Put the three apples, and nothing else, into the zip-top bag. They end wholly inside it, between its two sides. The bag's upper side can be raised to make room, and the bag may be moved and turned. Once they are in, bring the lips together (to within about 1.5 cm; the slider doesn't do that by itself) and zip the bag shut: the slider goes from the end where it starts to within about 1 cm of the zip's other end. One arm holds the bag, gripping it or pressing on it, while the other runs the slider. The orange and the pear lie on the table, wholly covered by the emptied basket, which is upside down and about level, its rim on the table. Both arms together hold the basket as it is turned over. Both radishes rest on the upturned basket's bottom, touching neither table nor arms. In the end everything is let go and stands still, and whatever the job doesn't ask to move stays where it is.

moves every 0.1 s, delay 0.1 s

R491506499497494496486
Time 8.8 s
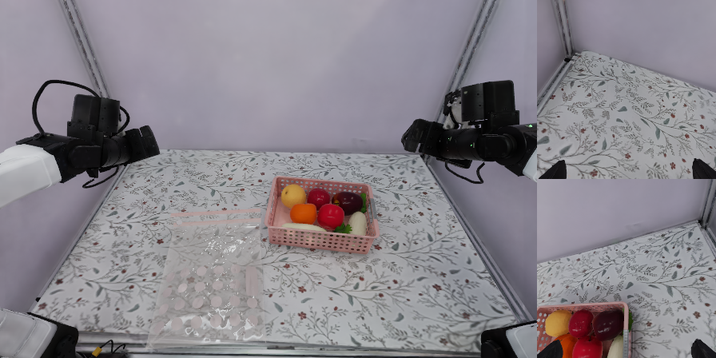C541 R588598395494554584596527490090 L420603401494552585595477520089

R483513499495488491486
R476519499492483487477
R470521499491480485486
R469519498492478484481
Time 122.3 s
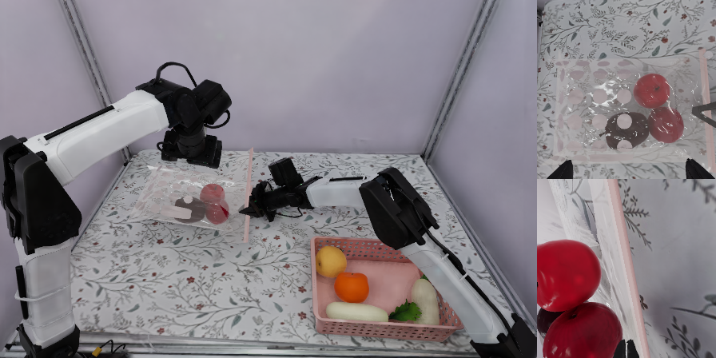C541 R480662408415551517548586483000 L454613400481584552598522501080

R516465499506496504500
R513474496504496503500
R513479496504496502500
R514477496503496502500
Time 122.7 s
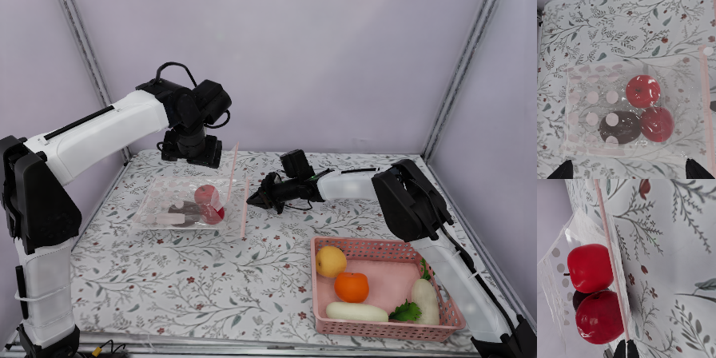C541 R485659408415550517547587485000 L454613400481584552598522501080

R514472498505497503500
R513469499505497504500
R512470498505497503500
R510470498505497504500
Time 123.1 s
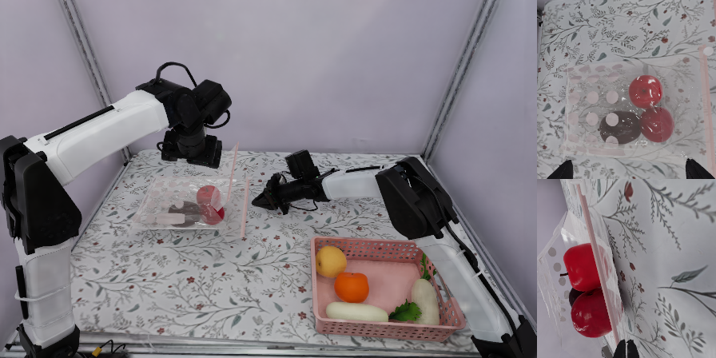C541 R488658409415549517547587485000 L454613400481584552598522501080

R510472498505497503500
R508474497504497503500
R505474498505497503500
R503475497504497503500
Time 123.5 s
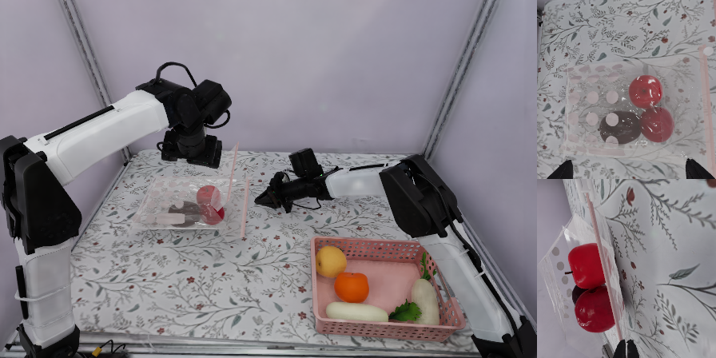C541 R490657409415549517547587485000 L454613400481583552598522501080

R503476497504497503500
R503476496504497503500
R503476497504497503500
R502477498504498503500
R501482500503499502500
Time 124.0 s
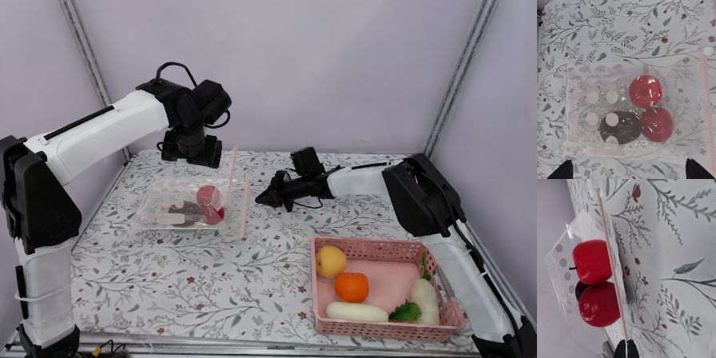C541 R490653408413547516546588488000 L454613400481583552598522501080

R500493499
R500503499
R501509499
R500508499
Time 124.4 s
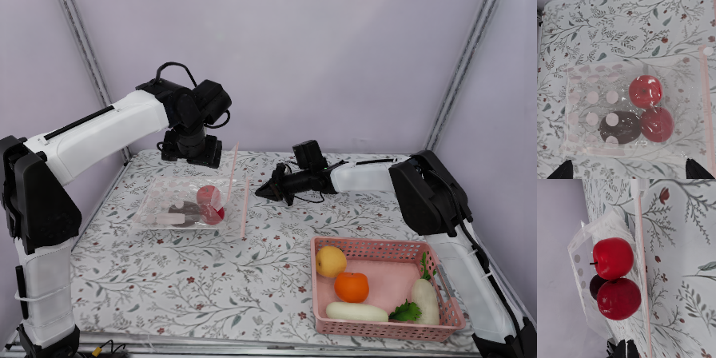C541 R490649408412545517544589490000 L454613400481583552598522501080

R500507499
R500507500
R500506500
R500506500
R500506500
R500506500
R500506500
R500506500
R500506500
R500506500
R500505500
R500505500
R500503500
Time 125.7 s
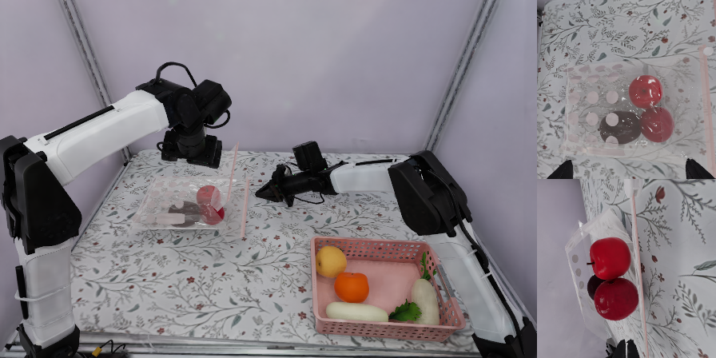C541 R490651408413546516545589489000 L454613400481583552598522501080

hold
hold
hold
R503503513504505501510 L510509503500500503500
R507507525508510502510 L521519507501501505500
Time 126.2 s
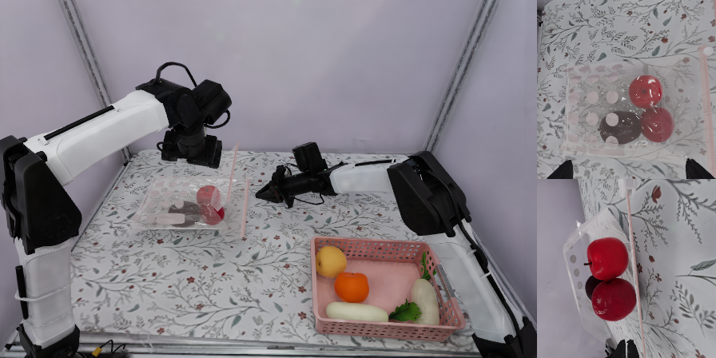C541 R490651409413546518545589490005 L454614400481583552598522501080

R507507526509510502509 L522520507501501506500
R511510534511514503511 L520527505501501505500
R513510541513516503510 L516527505502500503500
R515509548515519504517 L510528505503500501500
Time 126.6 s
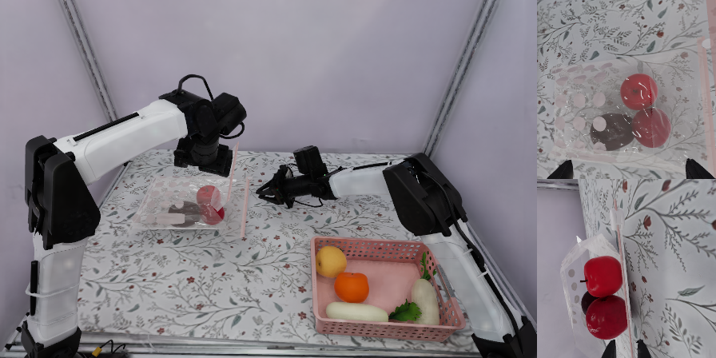C541 R492655415415544528544590492019 L460620401478583551596526498080

R516509552516520505511 L504537504
R512502540513516505507 L503543501
R507491529511511505500 L504541502
R502479519509506505500 L505537502503499499500
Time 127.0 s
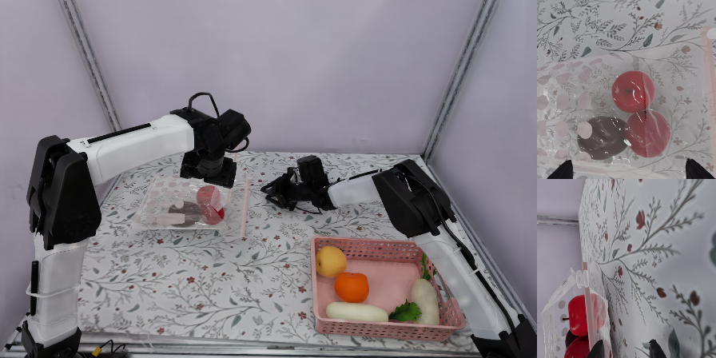C541 R496664425420541544543590493030 L459633402476583550596529498080

R499474514508503505500 L505534503504499499500
R499476511507502504500 L505531502504499499500
R499478510506502504500 L505528502503500499500
R499480509505502503500 L505520501
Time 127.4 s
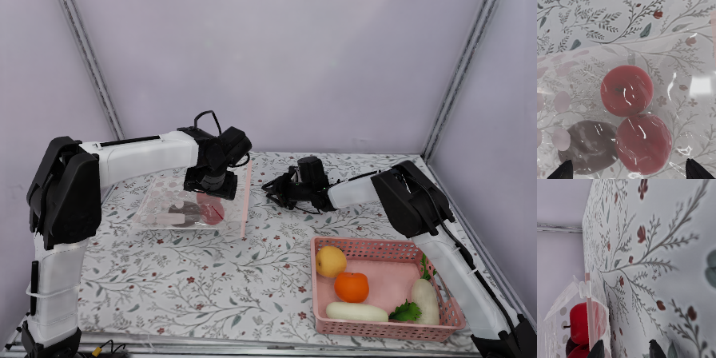C541 R496661427420538547541591496030 L459641402477583552596528499080

R500484507504501503500 L504519500
R501489504 L504520499
R501493502 L502523497
R501496500 L502520497
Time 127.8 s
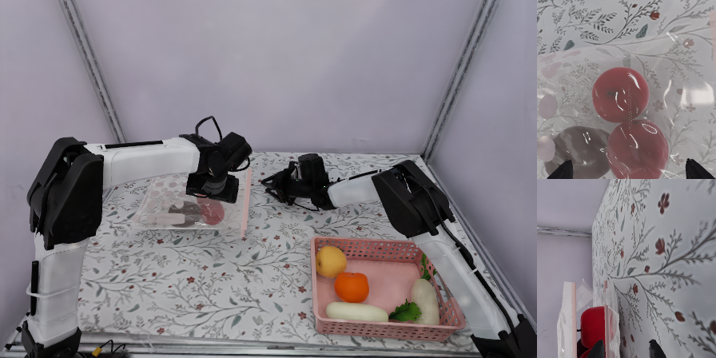C541 R496659429420535549539592498030 L460644403478582553596526499080

R499497499 L501519496
R499497498 L501517496
R499497498 L501519495
R499497498 L501519495
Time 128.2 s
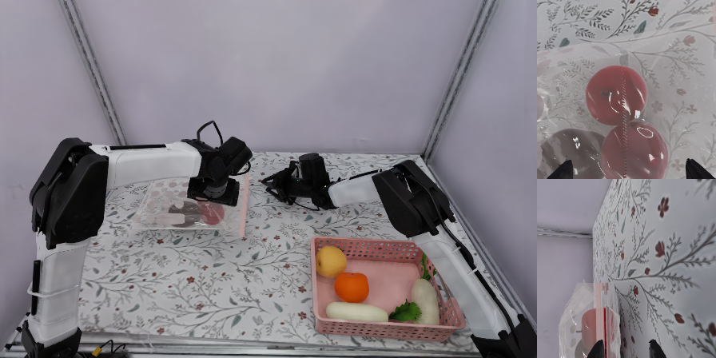C541 R496659429420535549539592498030 L460647403478582553597526499080

R499497498 L501520495
R499498498 L500517495
R499498498 L500515495
R499498499 L499513495
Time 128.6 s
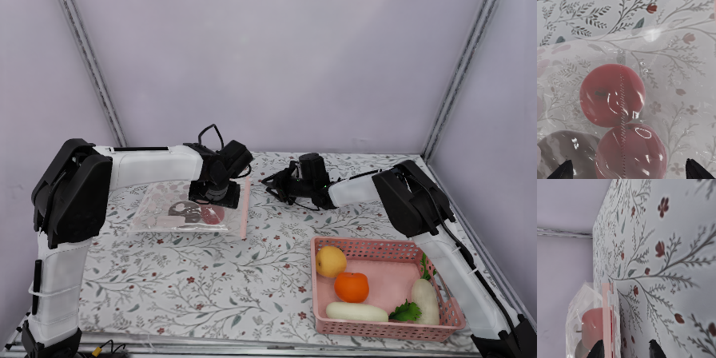C541 R496659429420535549539592498030 L461649403479582554597526499080

R499498499 L499512494
R500498499 L499512494
R499498499 L499512494
L498511494
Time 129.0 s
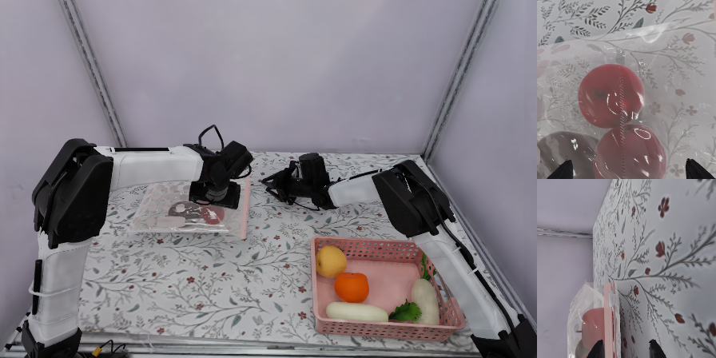C541 R496658429420535549539592498030 L461650403478582553596526499080

L498507496
L498503498
R501502499 L498502498
R501503499 L498502498
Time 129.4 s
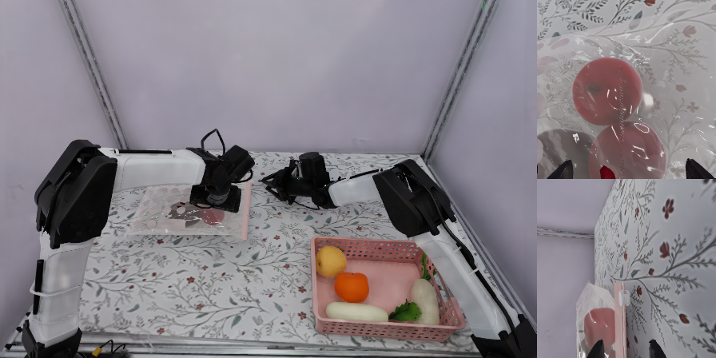C541 R496658429420535549539592498030 L461651402478582553596527499080

R501502499 L498502498
R500502499 L498502498
R500502499 L498502498
R501502499 L498502498
R501502499 L498501498
R501503500 L498501498
R500502499 L498501498
R500502499 L498501498
R500502499 L498501499
R501502500 L499501499
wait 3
R492502505498496500500 L499505499500500499500
R485504510497492500500 L498508498500500497500
R479505515496489500500 L497512498499500495500
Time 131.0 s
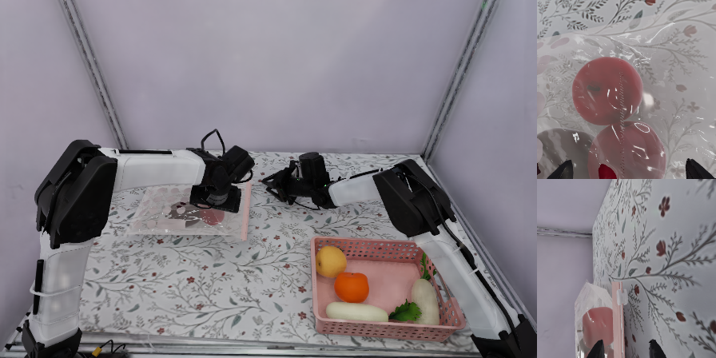C541 R495655430419535548538592498030 L461652402478581554596527499080

R478517516495488499500 L496514497498500493500
R484540508492491496500 L496514497497500494500
R489552503490494494500 L496514497496500495500
R491551501491496494500 L497513497495500497500
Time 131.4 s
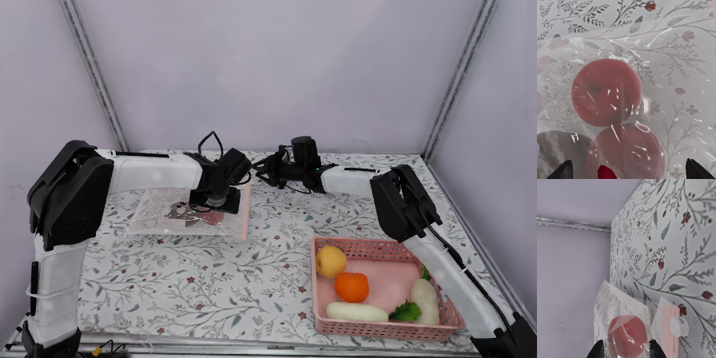C541 R487651435415532541536593502030 L461652402480579557597524501080

R489541502494497496500 L497513497494500497500
R491531501496497497500 L497513497494500497500
R496528499497498497500 L497513497494500497500
R499528497496498497495 L497513497494500497500
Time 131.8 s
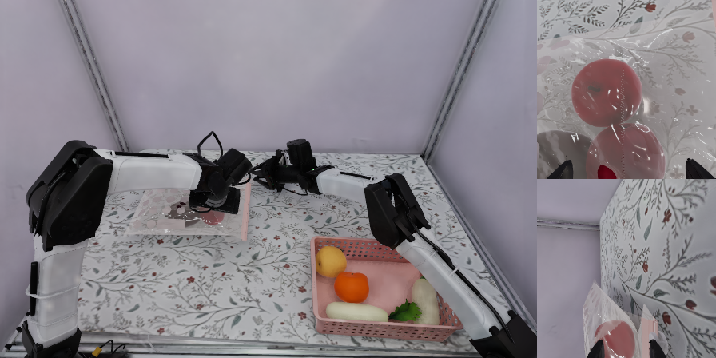C541 R486655437415535540537593499029 L461652402480579557597524501080

R499527497497498498495 L497513497494500497500
R499525497498498498494 L497513497494500497500
R499524498498498498494 L497513497494500497500
R499523498498499498494 L497514497494500497500
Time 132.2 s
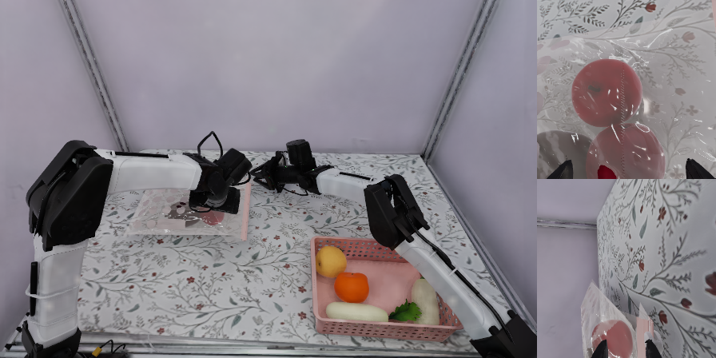C541 R486657437415536539538593498022 L461652402480579557597524501080

R499518498499499499494 L497513497494500497500
R501517497498500498494 L497513497494500497500
R501515498498500498494 L497513497494500497500
R501514498498500498494 L497513497494500497500
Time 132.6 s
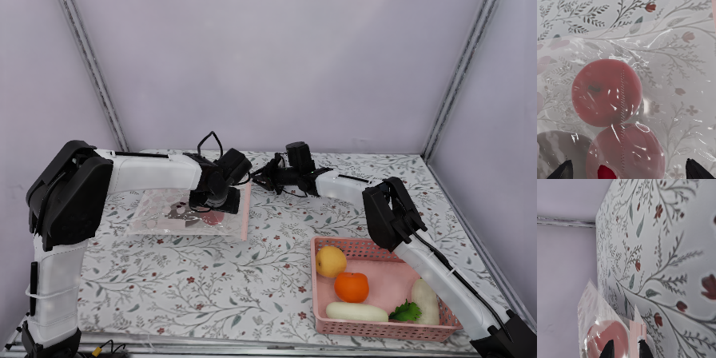C541 R485658437414535538538593500013 L461652402480579557597524501080

R501513498498500498495 L497513497494500497500
R501511498498500498495 L497513497494500497500
R501510498498500498495 L497513497494500497500
R501508498 L497513497494500497500
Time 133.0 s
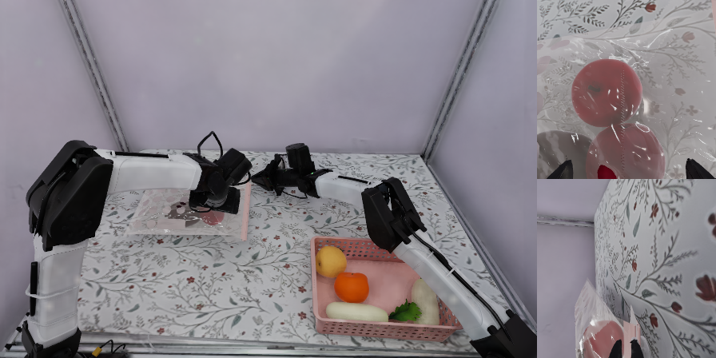C541 R485660437414535538538592500000 L461652402480579557597524501080

R501506498 L497513497494500497500
R501505498 L497513497494500497500
R501505498 L497513497494500497500
R501505491497499499500 L497513497494500497500
R501505485496497499500 L497513497494500497500
R501505478495495499500 L497513497494500497500
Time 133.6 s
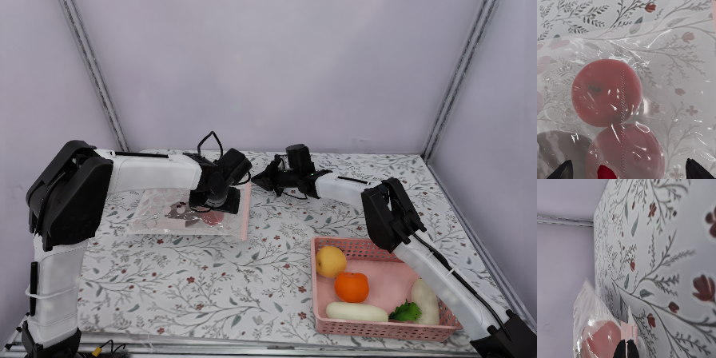C541 R486661436414535538538593500000 L461651403480579558597524501080

R500501474495494499500 L497514496493500497500
R498498471495492499500 L497515495493500497500
R497495470496491500500 L497516494492499496500
R496493468496490500500 L497516493492499496500
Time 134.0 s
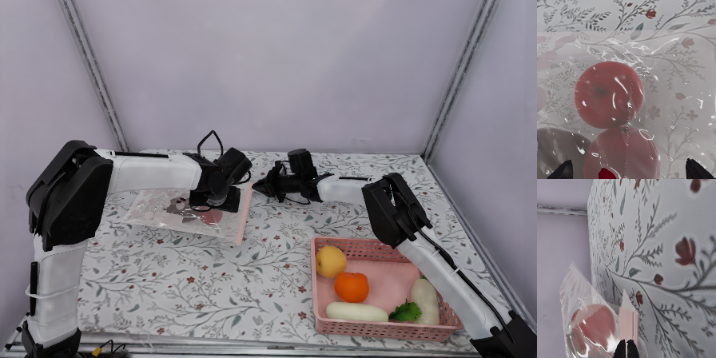C541 R486663430413537531539592498000 L461651403479578559597525501080

R497492465496489500500 L497516493492499496500
R497491463496488500500 L497517493491499496500
R498491462495487500500 L497517493491499496500
R499490462495487500500 L497517492491500496500
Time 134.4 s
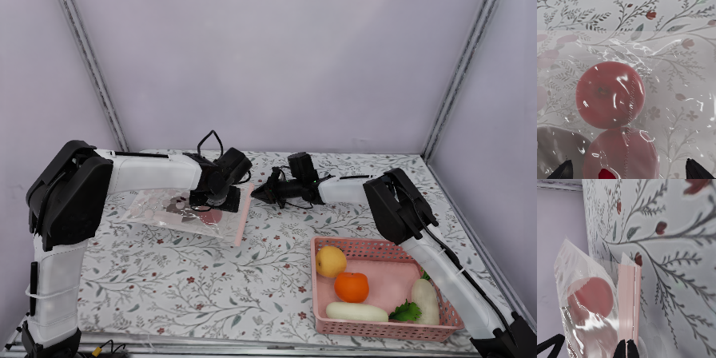C541 R485663420410538520539592498000 L461651404479578559597525501080

R500490462495487500500 L497517492491500496500
R501490461494487500500 L497517492491500496500
R501490461494486500500 L497517493491499496500
R501489460494486500500 L497517493491499496500
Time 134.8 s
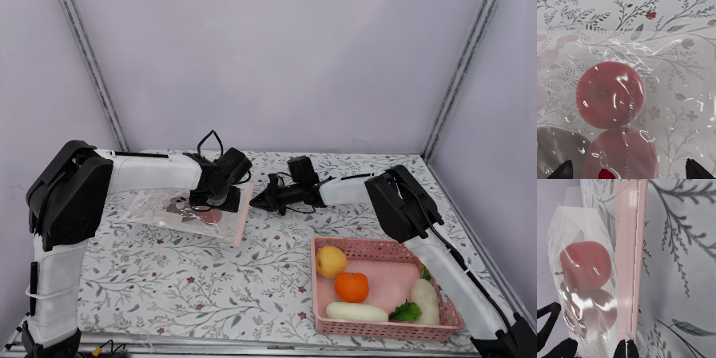C541 R485663408408539505539592499000 L461651404479578559597525501080

R501489460494486500500 L497517492491500496500
R501489459494486500500 L497517492491500496500
R501489459494487500500 L497517492491500496500
R501489459494487500500 L497517492491500496500
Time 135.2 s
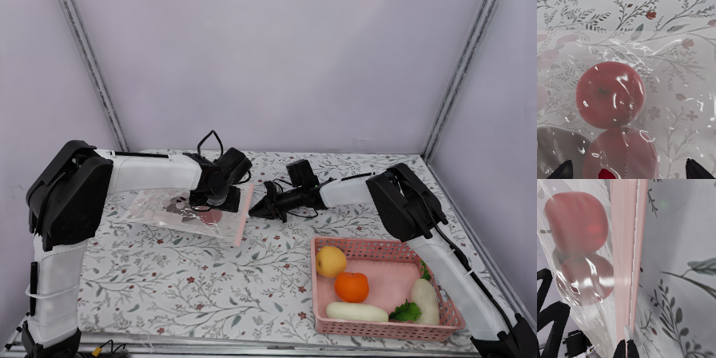C541 R485663399408538493538592500000 L461651404479578559597525501080

R501489460494487500500 L497517492491500496500
R501488463494489499500 L497517493491499496500
R502488467495490499500 L497517492491499496500
R503488475496493499500 L497517492491500496500
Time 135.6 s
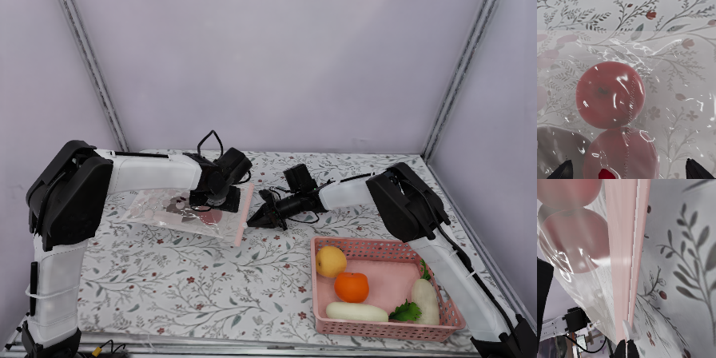C541 R485665388410539479540591498000 L460651403479579558597525501080

R502486480498495500500 L497517492492500496500
R498478484500496503500 L501513495494500496500
R497478482499496503500 L501512495494500496500
R496478485499496504500 L501512495494500496500
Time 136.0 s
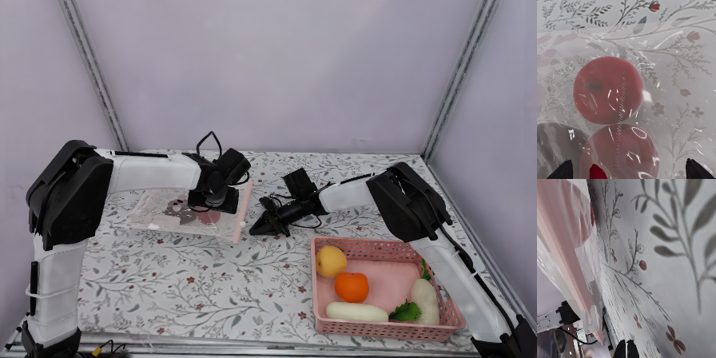C541 R486666384412541477542591498000 L460652403479579557597525501080

R496478486499496504500 L501512495494500496500
R496478486499497504500 L501512495494500496500
R496479484499497503500 L501512495494500496500
R496478484499497503500 L501512495494500496500
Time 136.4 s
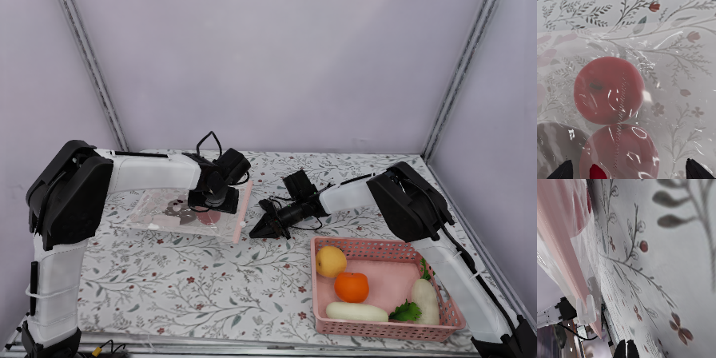C541 R487666381412540475542591498000 L460652403479579557597525501080

R495478488499497503500 L501512495494500496500
R496478492499498504500 L501512495494500496500
R496478494500498504500 L501512495494500496500
R496478495500499504500 L501512495494500496500
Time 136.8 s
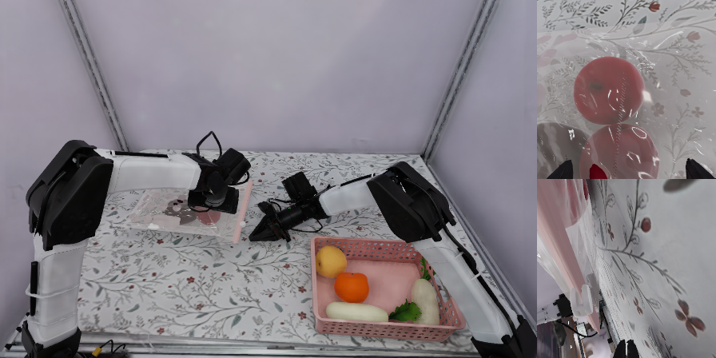C541 R486666380412540474542591498000 L460652403479579557597525501080

R496478495500499504500 L501512495494500496500
R496479495500499504500 L501512495494500496500
R496479496500499503500 L501512495494500496500
R496480500501499504500 L501512495494500496500
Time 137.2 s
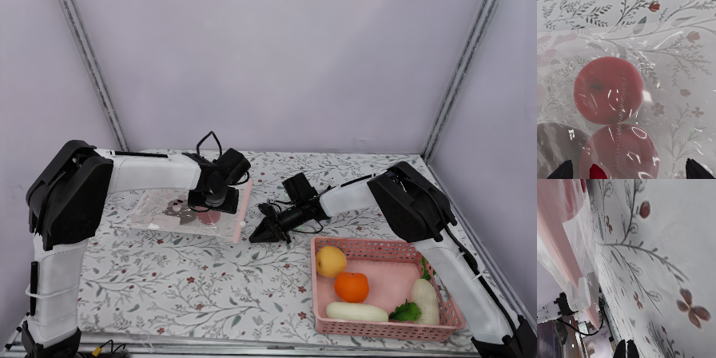C541 R486666378413540473543590496000 L460652403479579557597525501080

R496480503502499504500 L501512495494500496500
R497480506503500504500 L501512495494500496500
R497481506504500504500 L501512495494500496500
R497482507504500504500 L501512495494500496500
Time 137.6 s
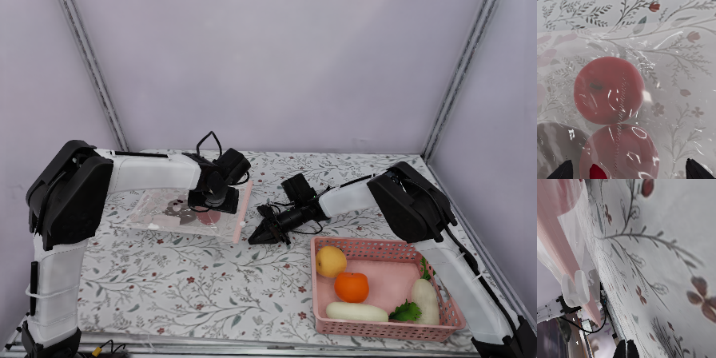C541 R486664377413539472542590495000 L460652403479579557597525501080

R498486506504500503500 L501512495494500496500
R499492505503500502500 L501512495494500496500
R499497505503500502500 L501512495494500496500
R498499504 L501512495494500496500
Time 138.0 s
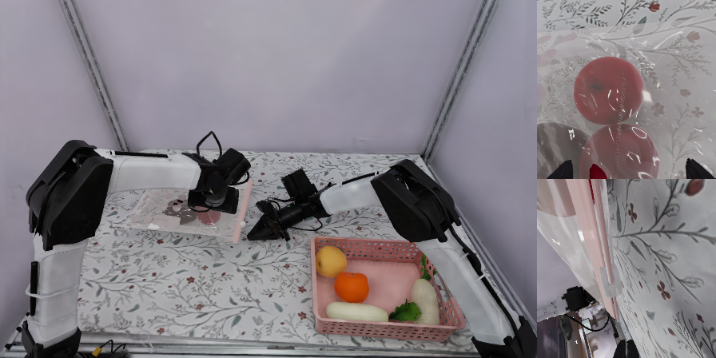C541 R486661377412538472541591496000 L460652403479579557597525501080

R498499503 L501512495494500496500
R498499503 L501512495494500496500
R499500502 L501512495494500496500
R500501501 L501512495494500496500
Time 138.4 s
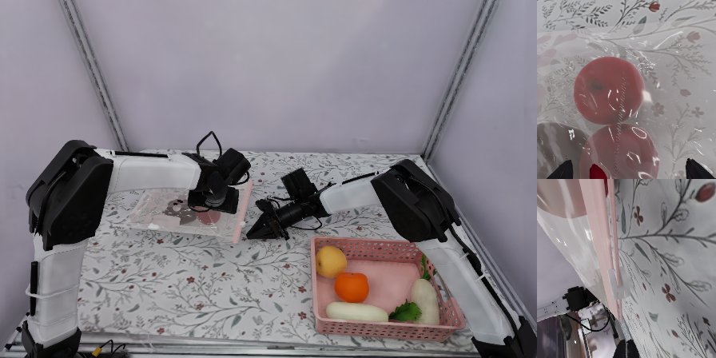C541 R485660378411537472539592498000 L460652403479579557597525501080

R500503500 L501512495494500496500
R500503500 L501512495494500496500
R500503500 L501512495494500496500
R500503500 L501512495494500496500
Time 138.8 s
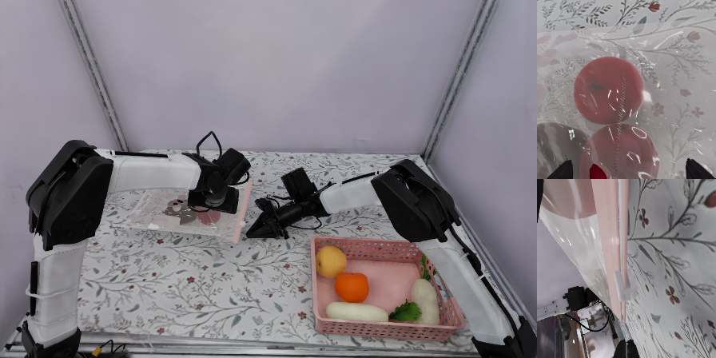C541 R485660378411537473539592499000 L460652403479579557597525501080

R501503500 L501512495494500496500
R501504499 L501512495494500496500
R501504499 L501512495494500496500
R501503508498501498509 L501515495494500496500
R502502517498503497509 L501517495494500496500
R502502523497504496517 L501517495494500496500
R506509522495504495510 L501517495494500496500
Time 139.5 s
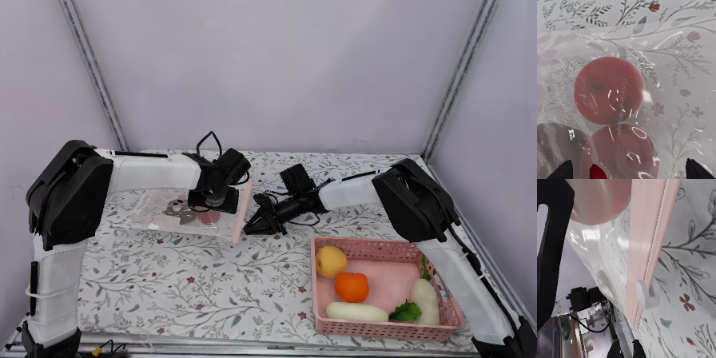C541 R483654383410536475536593502014 L460652403479579557597525501080

R510518519493505493506 L501517494494500496500
R510522511493504493500 L500518494494500496500
R508522507493503493509 L500518494494500496500
R506519507495503493509 L500518494494500496500
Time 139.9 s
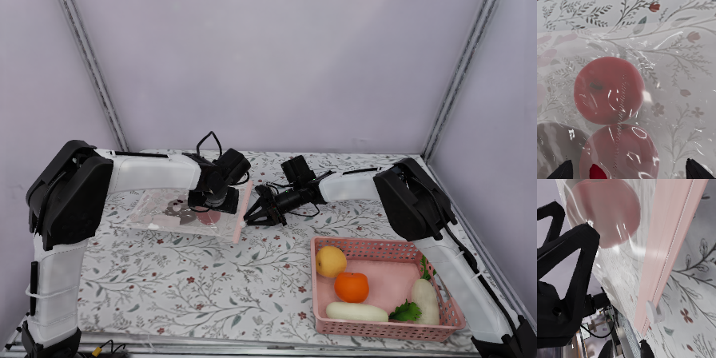C541 R484655387410537476538592499020 L460652403479579558597525501080

R505516509495503494506 L500517494493500496500
R507516511496504494500 L500517494493500496500
R508518512495504494500 L500518494493500496500
R508519512495504494500 L501517494493500496500
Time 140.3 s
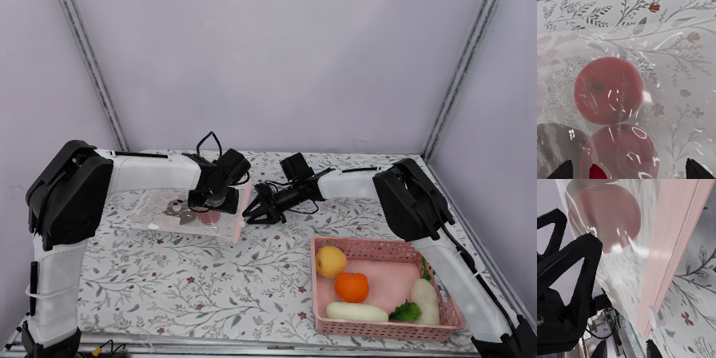C541 R484654389410537476539592498026 L460652403479579558597525501080

R507520509495504494500 L501517494493500496500
R507520505496503494500 L501517494493500496500
R506520502496503494500 L501517495494500496500
R506519502496503494500 L501517495494500496500
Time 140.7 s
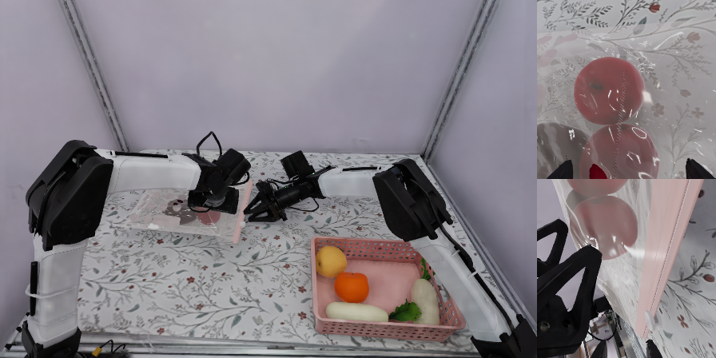C541 R484654390411538476540592497026 L460652403479579558597525501080

R506518503497503495500 L501517495494500496500
R505518503497503495500 L501517494493500496500
R505516503497502496500 L500517494493500496500
R504513502498502496500 L500517494493500496500
